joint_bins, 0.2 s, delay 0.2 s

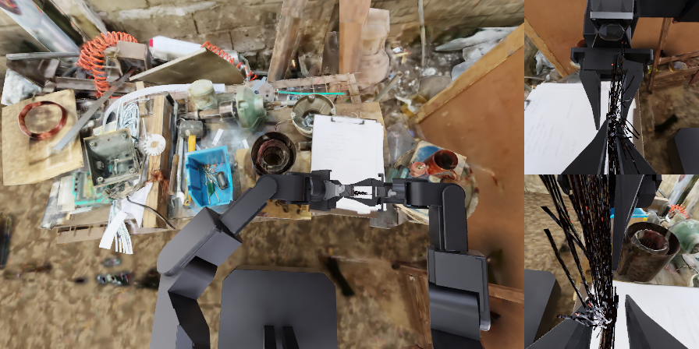R joints -46 26 19 -58 -16 89 12, 508 -143 212, 8 89 -45, 98 0 17, 29. L joints 57 -11 -56 67 44 -48 -30, 499 -117 254, 7 -88 -47, -98 1 -18, 7. Camera 374 99 885, 25 1 -97, 4 -100 0

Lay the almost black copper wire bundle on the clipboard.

123 139 136 129 126 130 117 76 128 128 128 128 128 128 128 0
